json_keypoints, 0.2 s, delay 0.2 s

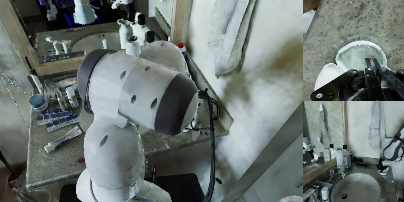R 390 -257 19, 13 -14 -98, 73 68 0, 6. Camera -196 -47 853, 66 -8 -75, -11 -99 1
{"arm": {"points": [374.2, -240.0, 136.8, 380.6, -266.1, 19.1, 399.6, -248.3, 19.1]}}

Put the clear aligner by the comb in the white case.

{"arm": {"points": [366.4, -236.2, 140.7, 375.2, -261.4, 23.2, 390.1, -247.7, 23.2]}}
